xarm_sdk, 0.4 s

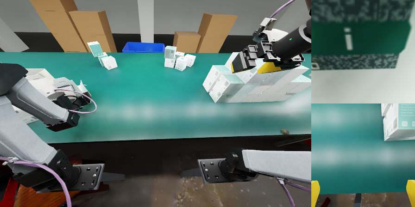R 274 -358 309, 46 -1 -89, -2 -100 0, 93. L 399 464 70, 90 40 -19, 41 -91 0, 81. Camera -12 -5 466, 64 -4 -76, -4 -100 2
right.set_servo_cartesian([274.5, -358.0, 309.4, 179.9, -27.2, -1.2])
right.set_gripper_position(850)
left.set_servo_cartesian([399.5, 463.8, 70.0, -179.5, -79.0, 23.6])
left.set_gripper_position(741)

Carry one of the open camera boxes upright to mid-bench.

left.set_servo_cartesian([398.3, 450.4, 91.2, -179.6, -78.0, 24.0])
left.set_gripper_position(696)
